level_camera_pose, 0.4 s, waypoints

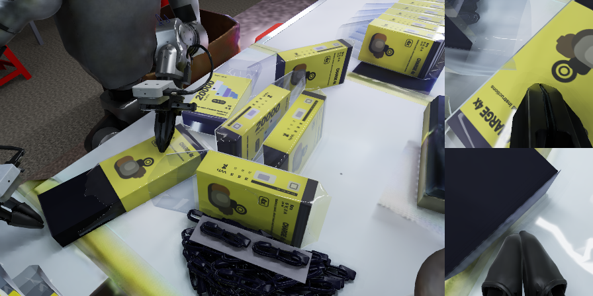R -321 421 268, 64 76 -7, -13 2 -99, 0. L -128 383 399, -13 65 -75, -97 8 24, 0. Camera 446, -3 70 71, 100 5 0
R420605317564576493487502401000 L468596350487565425403508524000

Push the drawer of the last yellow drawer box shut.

R422605318565576494488502401000 L467605353486572432403504525000
